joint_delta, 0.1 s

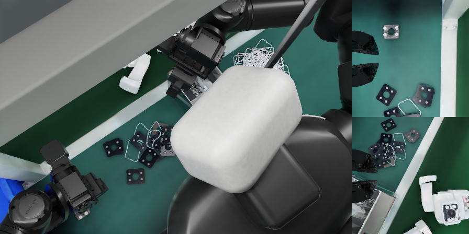R joints -53 -42 62 -119 -148 51 -86, 320 -55 190, 11 20 -97, 46 -88 -13, 12. L joints -60 84 -91 -134 139 30 65, 218 270 99, -1 -1 -100, 1 -100 1, 15. Camera 73 110 1128, 19 -13 -97, -57 -82 0

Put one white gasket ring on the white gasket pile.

R498537527518509483481499 L500500500500500500500501
